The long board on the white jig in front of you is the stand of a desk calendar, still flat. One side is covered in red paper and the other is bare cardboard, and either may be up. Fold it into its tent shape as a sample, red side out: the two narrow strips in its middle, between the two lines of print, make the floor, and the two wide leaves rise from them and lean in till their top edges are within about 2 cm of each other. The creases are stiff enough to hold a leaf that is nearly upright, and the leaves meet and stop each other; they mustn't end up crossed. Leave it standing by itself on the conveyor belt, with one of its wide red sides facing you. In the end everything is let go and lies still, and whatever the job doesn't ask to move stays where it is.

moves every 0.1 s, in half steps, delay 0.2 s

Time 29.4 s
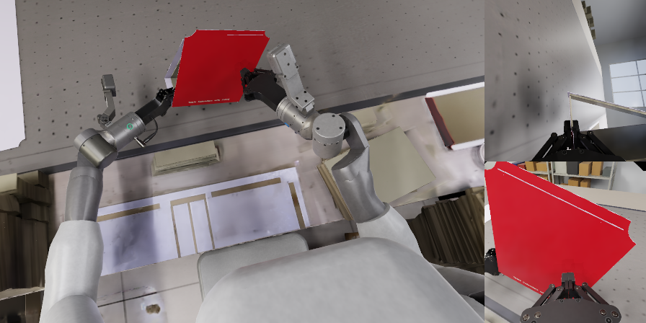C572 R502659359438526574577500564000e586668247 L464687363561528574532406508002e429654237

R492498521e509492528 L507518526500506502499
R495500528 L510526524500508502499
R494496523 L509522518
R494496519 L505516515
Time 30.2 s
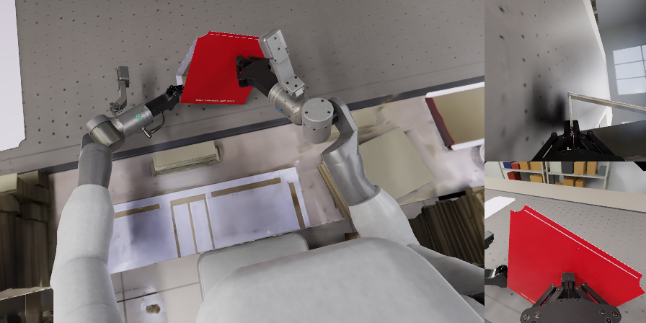C572 R499660368440526576578500562000e584667255 L468697371567530568535407506002e435648252

R497498514 L501498504
R495498515 L501496504
R497496516 L502498502
R496496511
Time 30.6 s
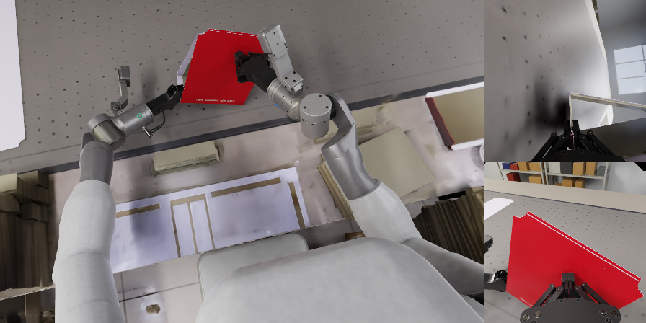C572 R499660371440526576579500562000e585666258 L468698371567530568535407507002e436647254

R497496506
R498496502
R498496502
R498496502
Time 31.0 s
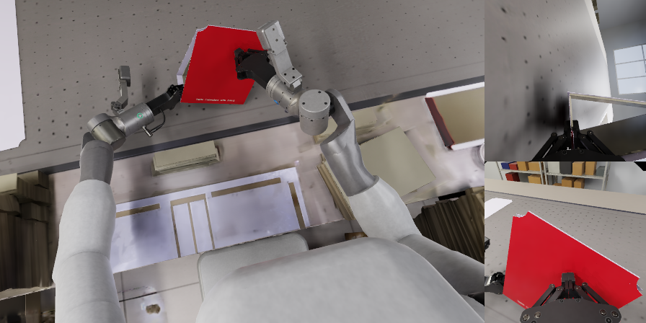C572 R498660372440526576579500562000e584665260 L468697371567530568535407507002e436647254

hold
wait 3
R519496477 L500500500500500500517
R537494454 L500502500500500500517
R536500458 L500504500500500500512
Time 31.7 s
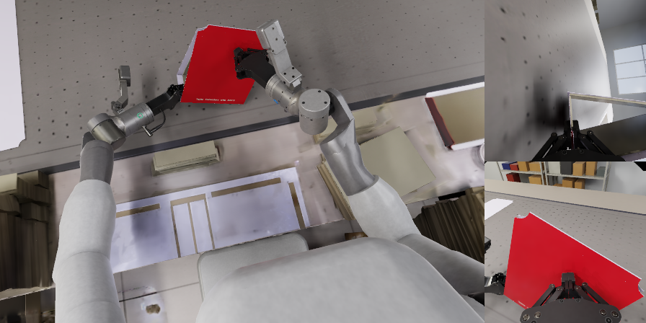C572 R499659371440525576578500562000e585665258 L468697371567530568535407507005e436647255

R540500459500500498514 L498508500500500500520
R548496452500500500506 L498508500500500500519
R540500463 L498506498498500500511
R541498465500500498519 L500506498498500500520
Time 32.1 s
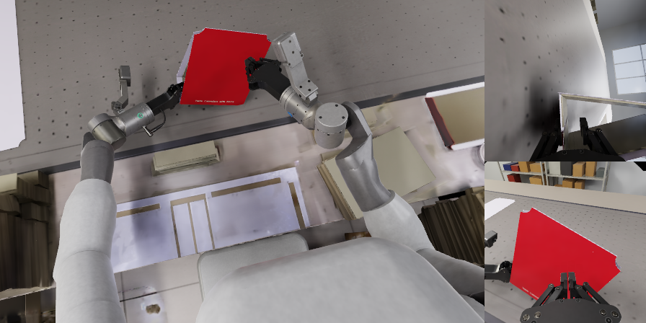C572 R508657362440525576578500562007e592667250 L468698372567529568535406506034e436647255

R552490461500500498522 L500506498500500500519
R544494470498500498514 L498506500500500500511
R546492472498500500526 L498508500500500502520
R557488468500500500524 L498506500500500502519
